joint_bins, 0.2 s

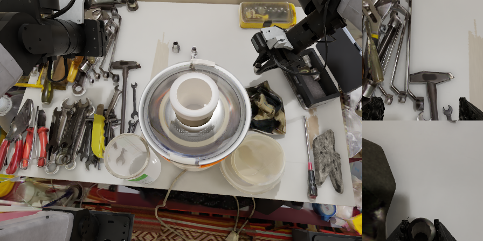R joints 15 145 133 -83 -38 -101, 427 -84 72, -22 59 -78, 92 39 3, 20. L joints 0 86 71 -36 0 0, 406 309 186, 62 -1 -78, 0 -100 0, 56. Camera 86 67 600, 32 7 -94, 9 -100 -4

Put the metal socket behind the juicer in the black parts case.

130 113 115 136 156 132 37 128 128 128 128 128 128 153
